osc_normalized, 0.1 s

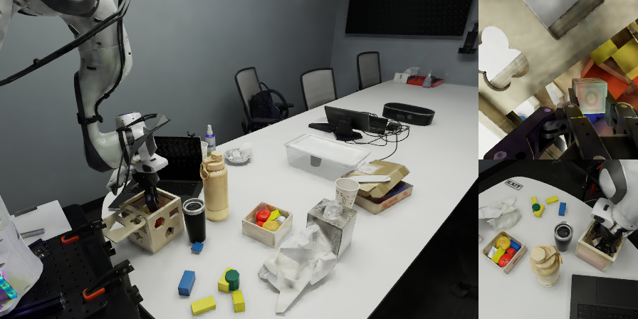R 392 139 91, 4 -17 -98, 43 89 -14, 29. Camera 116 -632 675, 57 69 -45, 76 -65 -2

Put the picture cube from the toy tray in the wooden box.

[0.000, -0.001, -0.011, 0.000, 0.000, 0.000, 0.99]
